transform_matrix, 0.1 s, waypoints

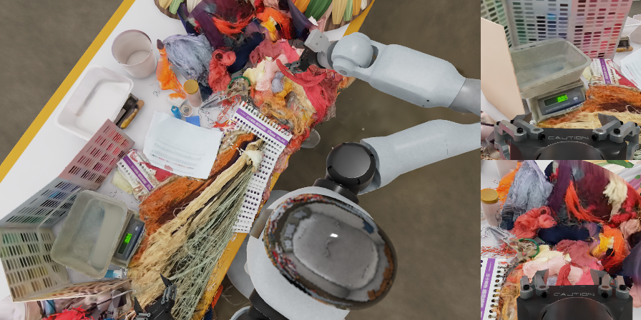R 296 -529 311, 57 -21 -80, -1 -97 25, 66. L 297 329 203, 78 -22 -58, -26 -96 2, 101. Camera 134 46 1265, 12 -19 -97, -85 -53 0
right matrix: 0.825 -0.007 0.566 0.296 0.136 -0.968 -0.210 -0.529 0.549 0.250 -0.797 0.311; gripper: 0.066
left matrix: 0.565 -0.263 0.782 0.297 -0.140 -0.965 -0.223 0.329 0.813 0.016 -0.582 0.203; gripper: 0.101

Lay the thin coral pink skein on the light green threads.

right matrix: 0.752 -0.451 0.481 0.310 -0.350 -0.891 -0.288 -0.543 0.559 0.048 -0.828 0.271
